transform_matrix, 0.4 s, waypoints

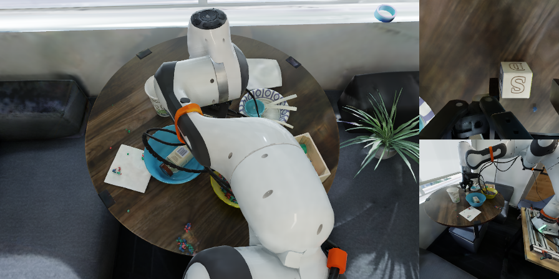R 758 0 61, 5 1 -100, 31 95 3, 50. Camera 275 -13 796, 46 1 -89, 1 -100 0
matrix: -0.948 0.312 0.053 0.758 0.313 0.950 0.012 0.000 -0.047 0.028 -0.999 0.061; gripper: 0.050

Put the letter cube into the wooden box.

matrix: -0.942 0.326 0.082 0.764 0.325 0.945 -0.026 -0.002 -0.086 0.002 -0.996 0.029
